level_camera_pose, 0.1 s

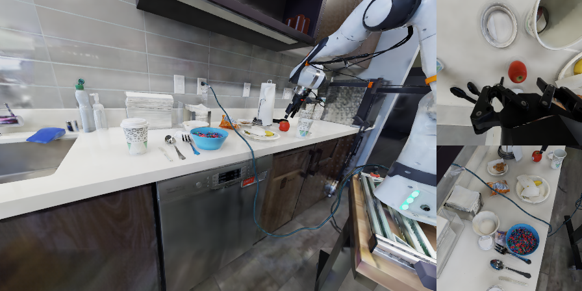R 512 161 1059, -16 97 20, -76 0 -65, 88. Camera 259, 3 36 93, 100 -8 0
R628540515484597520424500435088

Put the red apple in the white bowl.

R628542515483597520424500435088
